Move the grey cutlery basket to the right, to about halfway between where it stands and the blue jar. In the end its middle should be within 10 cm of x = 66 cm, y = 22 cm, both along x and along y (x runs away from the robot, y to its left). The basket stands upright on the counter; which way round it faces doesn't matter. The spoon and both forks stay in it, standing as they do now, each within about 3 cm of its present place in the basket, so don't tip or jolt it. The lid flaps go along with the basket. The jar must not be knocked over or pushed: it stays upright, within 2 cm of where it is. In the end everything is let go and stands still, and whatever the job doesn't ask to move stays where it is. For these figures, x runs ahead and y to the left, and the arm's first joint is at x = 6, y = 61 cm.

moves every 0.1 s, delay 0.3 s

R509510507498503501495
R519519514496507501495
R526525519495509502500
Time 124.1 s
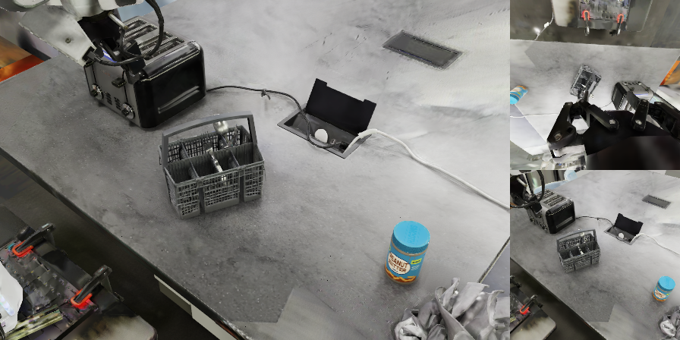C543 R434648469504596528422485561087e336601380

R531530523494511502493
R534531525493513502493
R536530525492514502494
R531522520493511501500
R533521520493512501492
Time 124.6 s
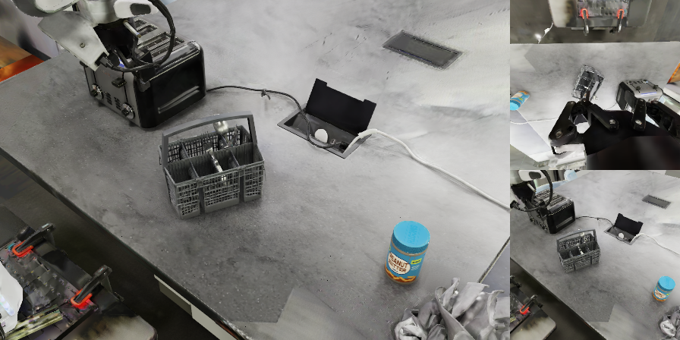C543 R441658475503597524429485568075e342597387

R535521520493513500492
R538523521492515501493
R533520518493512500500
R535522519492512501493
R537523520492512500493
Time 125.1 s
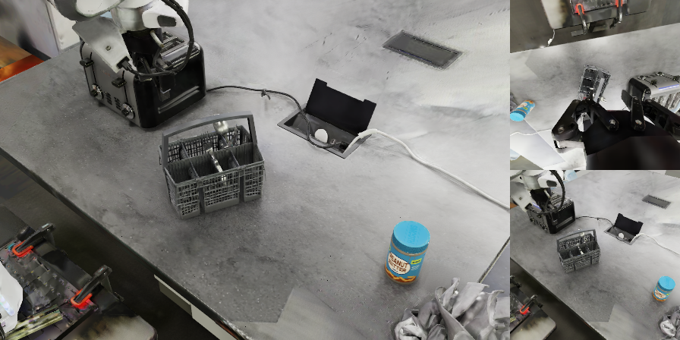C543 R450668483502599516440489579067e352591400

R538524520492513500494
R535521518493511500500
R532518516494510500495
R529515514495508499495
R526511512495507499500
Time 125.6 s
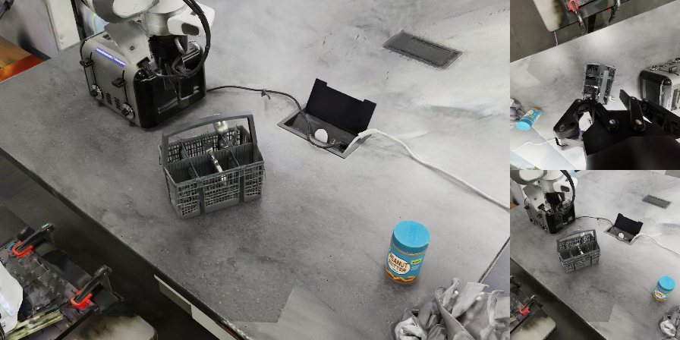C543 R458677489501600508451493587061e362589412

R522509510496506499500
R520506509497505499500
R517505507497504499500
R515503506497503499500
R514503505498503499500
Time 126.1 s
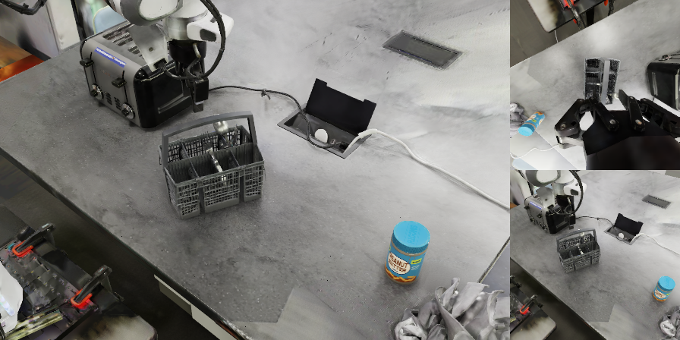C543 R465684494499600503459497591056e371590422

R513503505498503499500
R512503504498503499500
R510501504498503499500
R509500503498502499500
R507498501
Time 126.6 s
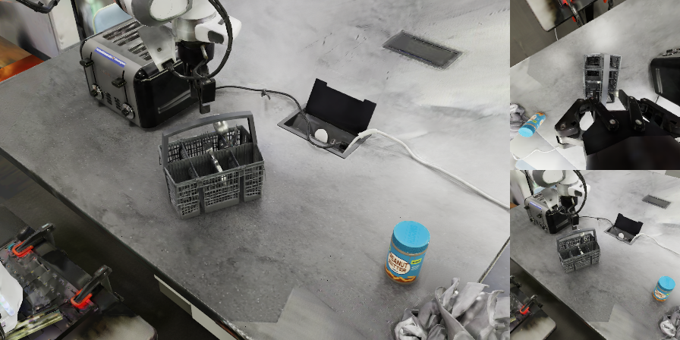C543 R468686496499600501461498592056e374590426

R506497500
R505497500
R505497499
R504497499
R503499499
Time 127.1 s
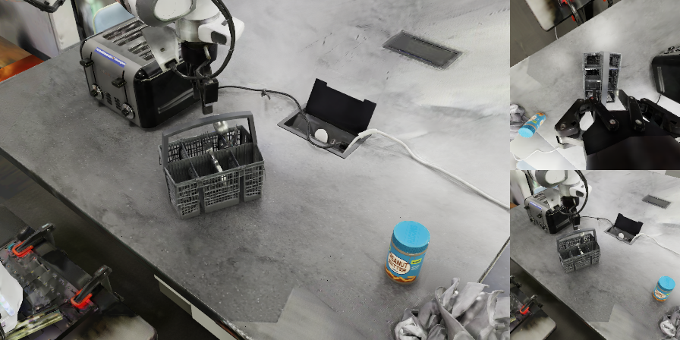C543 R469687497499600501462499593056e376591427

hold
hold
hold
hold
hold
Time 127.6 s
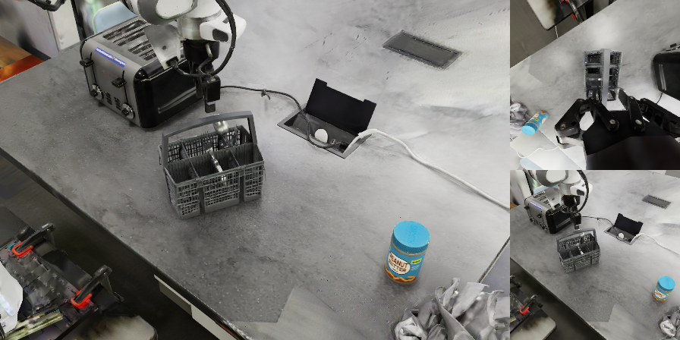C543 R471686497500600500463500593056e376591428

hold
R500512500
R501521501
R501528502
R502524503
R502523503502500498494
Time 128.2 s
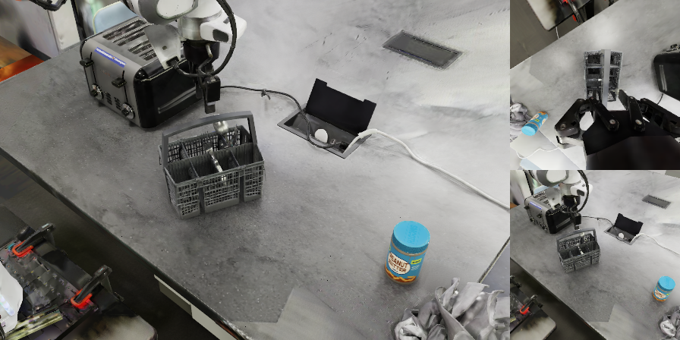C543 R471687497499600499463501593056e377591428

R502520504503500498494
R501518503503500498495
R501516503503500498500
R501515503503500498500
R501514503503500498500
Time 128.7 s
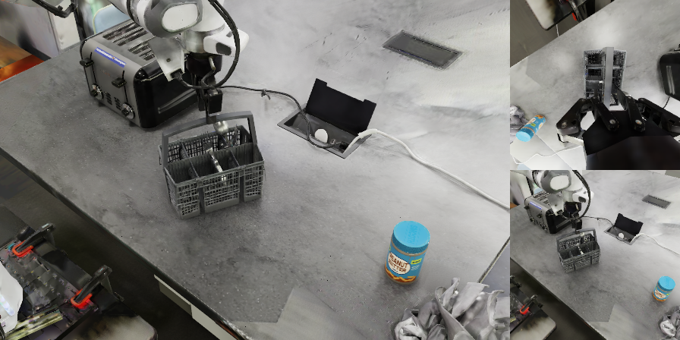C543 R471695497499600497463502593050e379592431

R500511503503500499500
R500511503503500499500
R500510503503500499500
R500509503503500498500
R499507503503500498500
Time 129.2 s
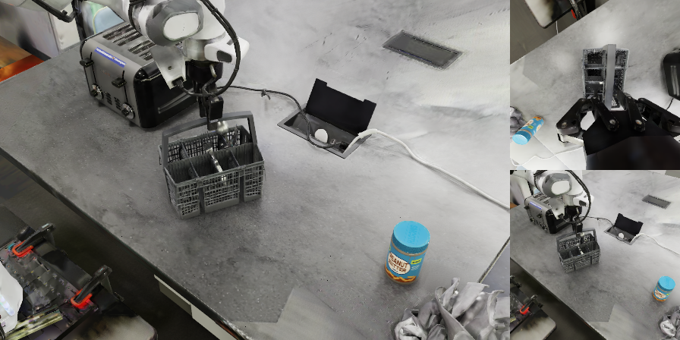C543 R471699497499600497463502593049e380593432

R499505502503500499487
R499504502503501499487
R499504502503501499460
R499504502503500499462
R499503502503500499464
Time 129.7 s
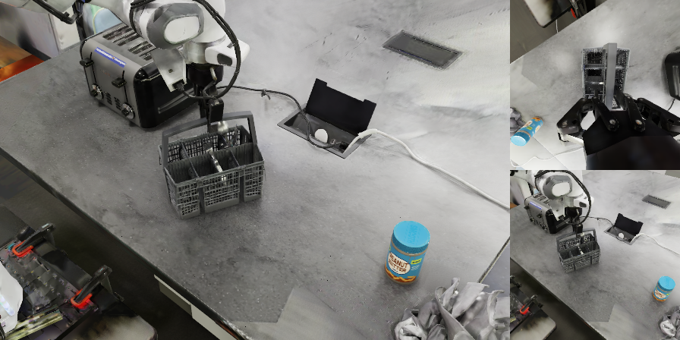C543 R472700497499600497463502593038e381593433

R498502501503500499472
R498500501502500500481
R497500501502500500483
R497500501502500501483
R497500500501500501483
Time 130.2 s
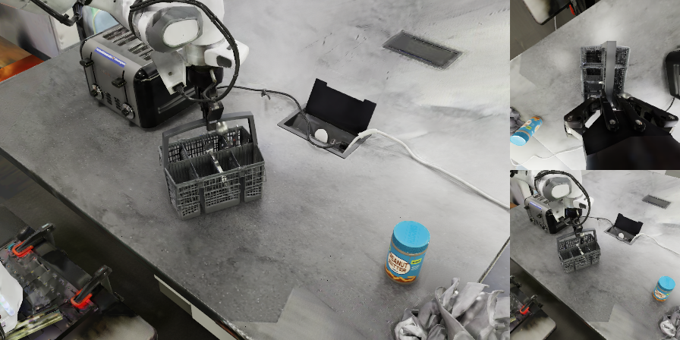C543 R472701498501600499463502593017e381593432

R497500500
R498500500
R498500500
hold
hold
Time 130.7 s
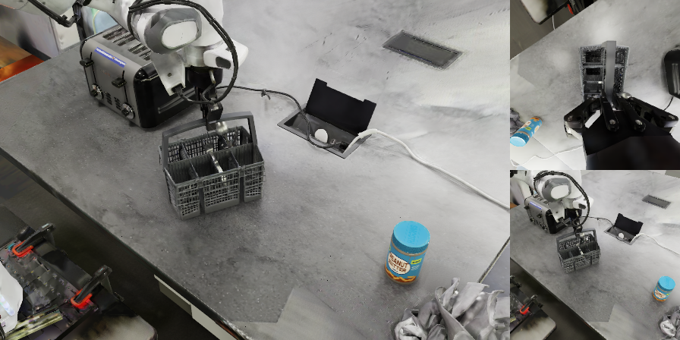C543 R472701498501600500464500593017e380593432

R499492500
R499483500
R499472499
R499460500
R502462501
R504468502
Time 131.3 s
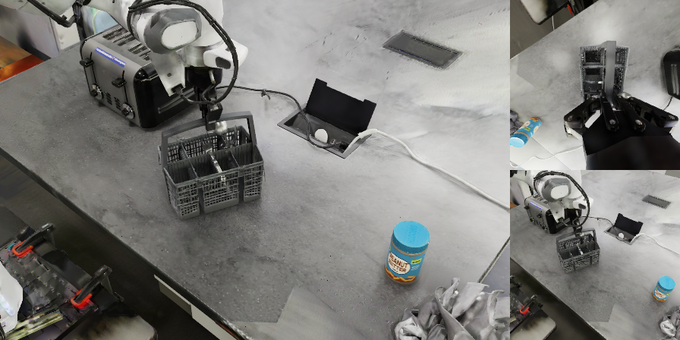C543 R471701498500600500463500593017e380593432

R505477502
R505484502
R505487502
R505488502
R505491501
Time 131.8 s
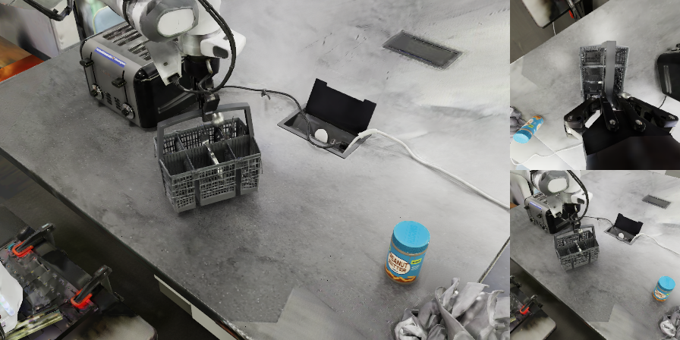C543 R470695497499600501463499593017e378592429

R504495500
R503499498
R502502498
R502502497
R502502498
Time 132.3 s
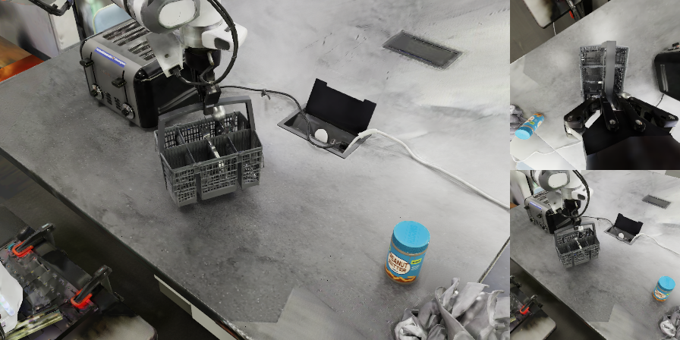C543 R471691498499600501463499593017e378592429

R501502498
R501502499
R500502500
hold
hold
hold
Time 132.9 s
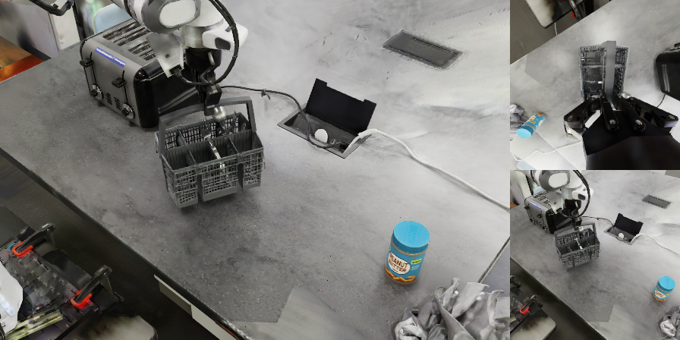C543 R471691498500600500462500593017e378592430

hold
hold
R513500494
R525500487
R537500481
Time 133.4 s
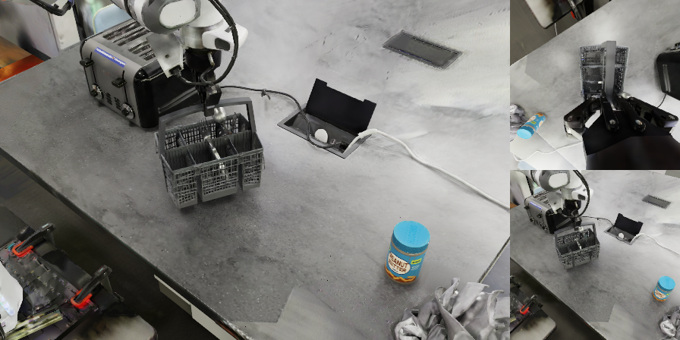C543 R471691498500600499463500593017e378592430

R545500478
R549500477
R538501484
R537501486
R537501487502498502490
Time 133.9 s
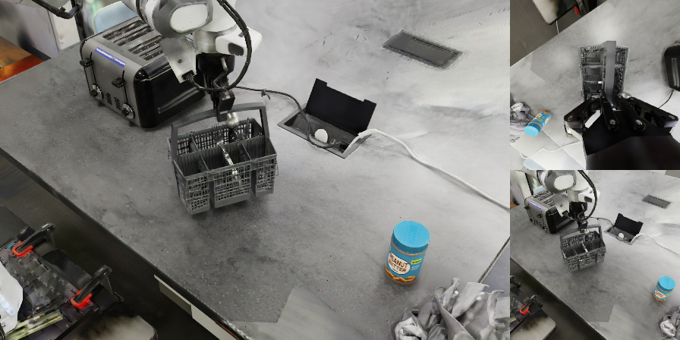C543 R480691491501600499465501594017e381593431

R540500486502498503490
R534500489503498503490
R536500488503498503490
R538500488503498503490
R542500486503498503490
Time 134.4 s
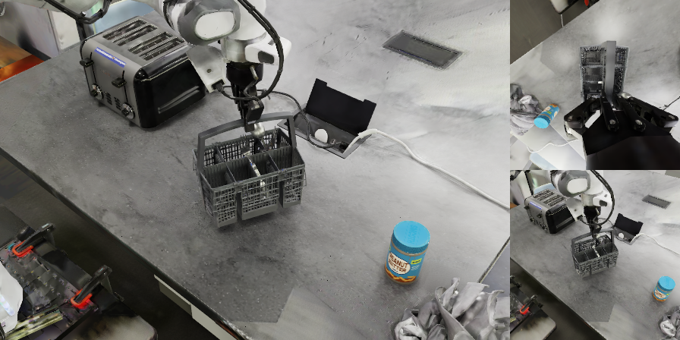C543 R495691483503600497465504593017e388596434

R536501489504498503490
R538502488504498502490
R539502488504498502490
R543502486503498503490
R536502489503498503490
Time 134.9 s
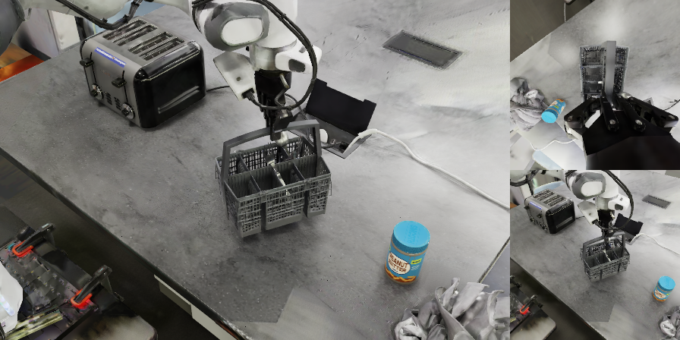C543 R508691476502600497465504593017e396600437

R534509491503498502490
R529514494504498502490
R525516496504498502490
R522516497504498502490
R519513498504498502490
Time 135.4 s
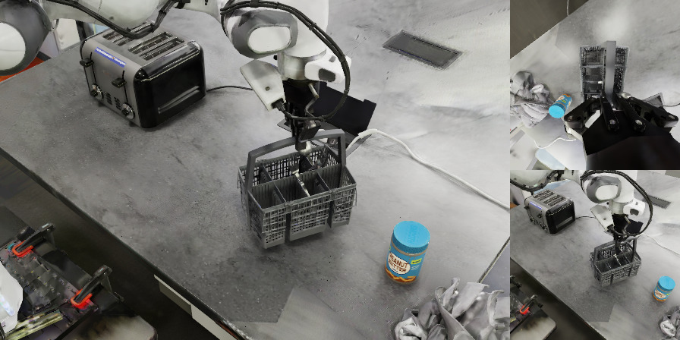C543 R521693469502600496465504594017e405606439

R513508500504498502490
R509508502505498502490
R506508503505498502490
R504509503505498502490
R504510503504498502490
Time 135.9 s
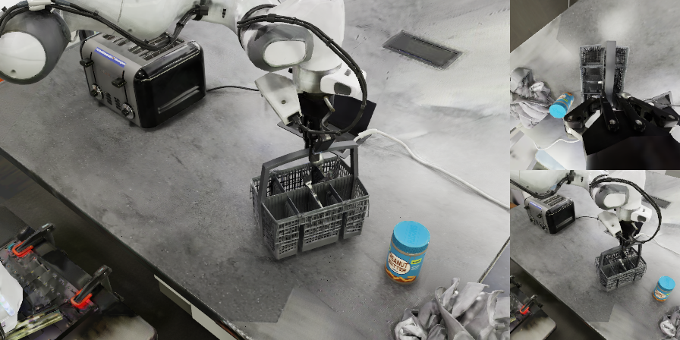C543 R527697467502600496465505593017e410611440

R504511503504498501490
R505510503505498501490
R505508503505498501490
R505506503505499501490
R505506504505499501490
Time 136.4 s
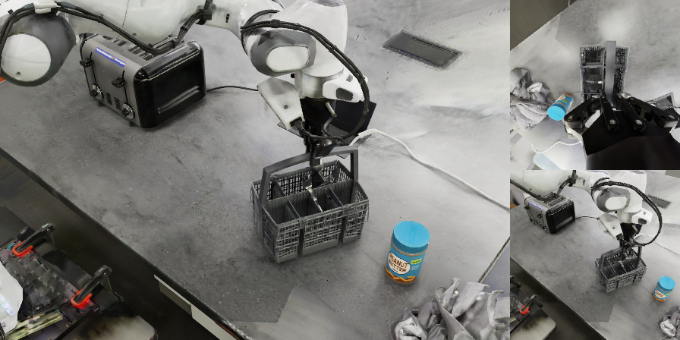C543 R527700466501600496464504593017e411612441

R505506504505499500490
R505506504505499500490
R505506504505498500490
R505505503504498500490
R504504502
R502503503
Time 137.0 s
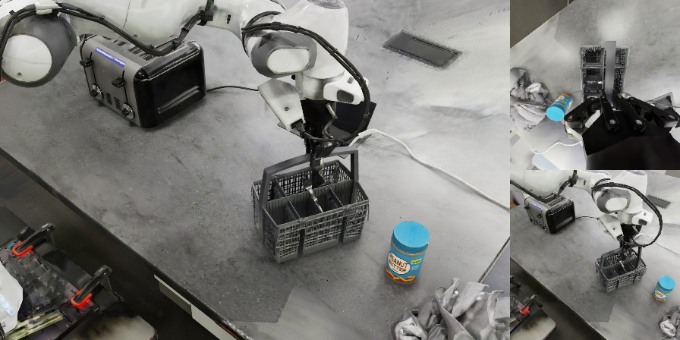C543 R527701467500600498464502593017e412612441

R501503503
R500502503
R499502502
R499502501
R499502500
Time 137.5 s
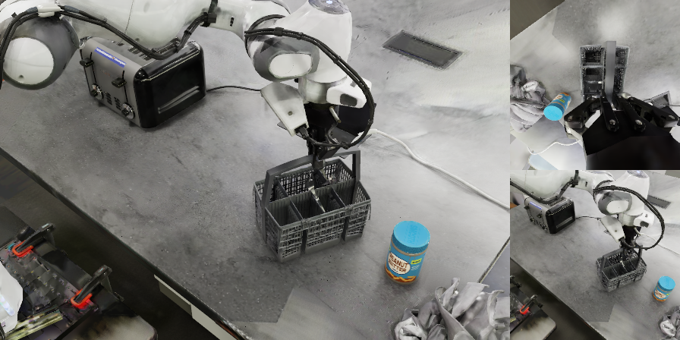C543 R529701467500600500463500593017e413613440

R499502500
R499502500
R499502500
R499502500
R499502500
R499502500
R499502500
R499501500500501501523
R499500500500501501523
R499491500500501501540
R499480499499500500533
R500459497499500500540
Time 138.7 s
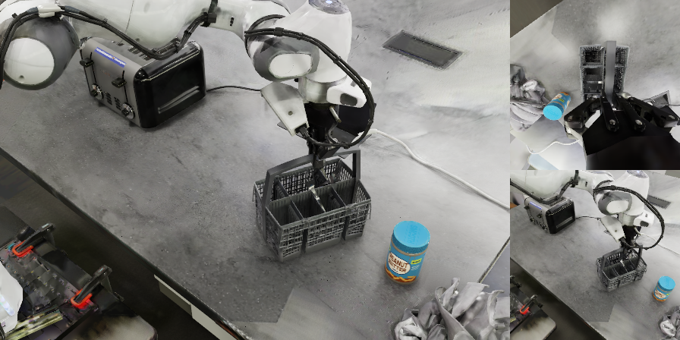C543 R529702467500600500463500593021e413613440

R498442496499501500532
R496436494499501501537
R495435492498501501529
R494453491498501501520
R494471491497502501512
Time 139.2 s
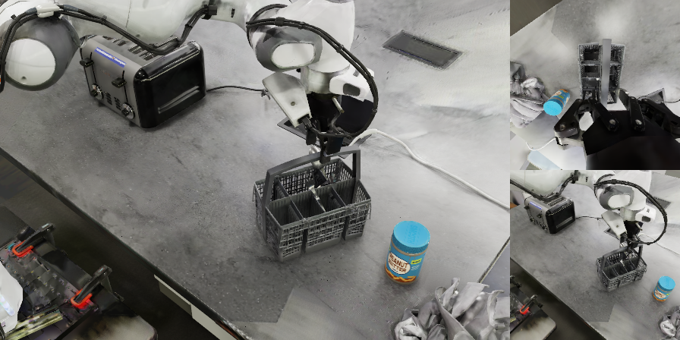C543 R530692469501600502462499592067e413613440

R494485491497502501500
R494491491497502501500
R494491491497502501500
R494491491497502501500
R495491491497502501500
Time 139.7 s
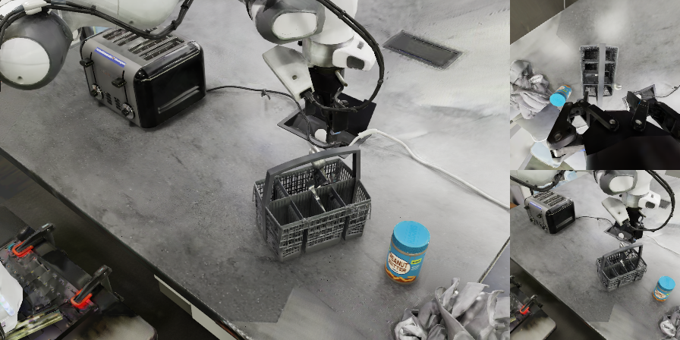C543 R530683469501600503462498592088e412612439

R497492492497501500500
R498494494
R498497497
hold
hold
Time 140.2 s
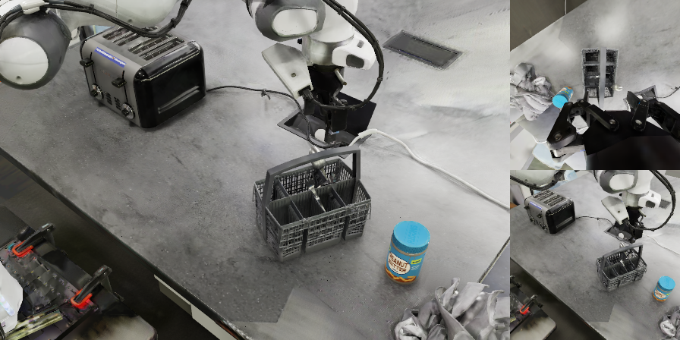C543 R529681467500600501463499593088e412611439

R499502501
R499502500
R499502500
R499502499
hold
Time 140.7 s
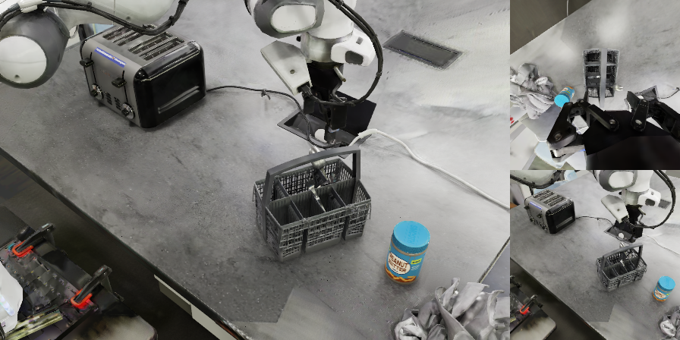C543 R529680467500600500463500593088e411611439

hold
hold
hold
hold
hold
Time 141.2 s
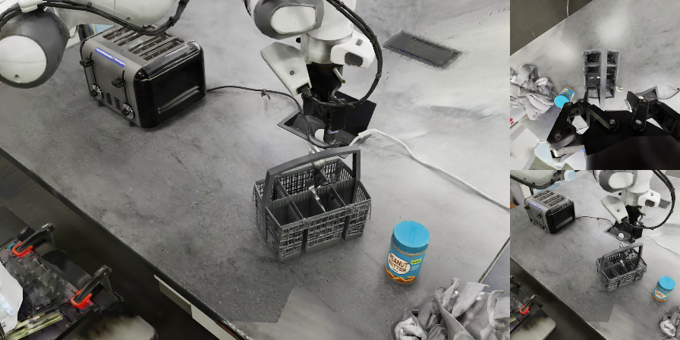C543 R528681467500600500463500593088e411611439

hold
hold
hold
hold
hold
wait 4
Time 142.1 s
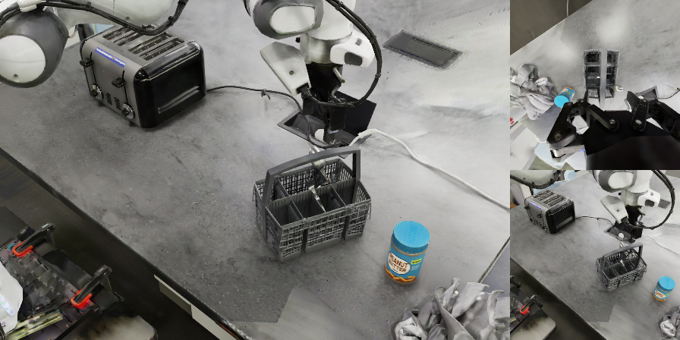C543 R528681467500600500463500593088e411611439

done
